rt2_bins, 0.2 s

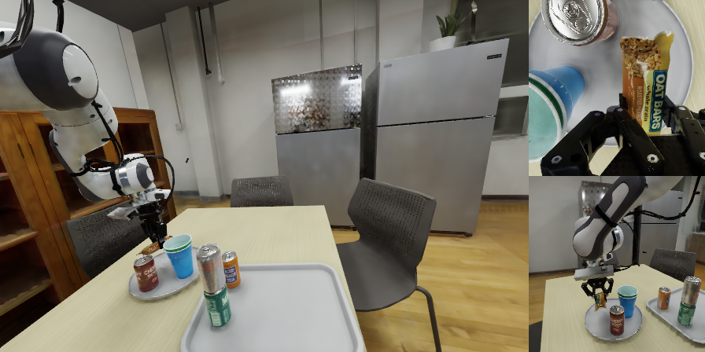R 591 310 95, -5 -12 -99, 23 96 -13, 38. Camera 87 -302 482, 92 30 -24, 29 -95 -10

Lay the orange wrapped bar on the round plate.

0 128 128 116 128 128 128 255
